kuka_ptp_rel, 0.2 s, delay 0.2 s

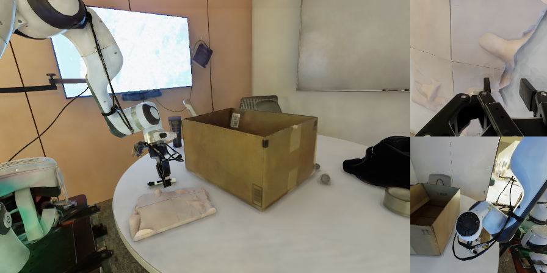R joints 32 32 -5 -121 -32 133 58, 471 155 41, -2 -49 -87, 5 87 -50, 40. Camera 242 -544 444, 49 82 -29, 85 -53 -6

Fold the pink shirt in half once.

PTP_REL {A1 -0.06, A2 -5.60, A3 0.68, A4 -1.37, A5 1.24, A6 -4.06, A7 -1.75}
GRIP(57.6)
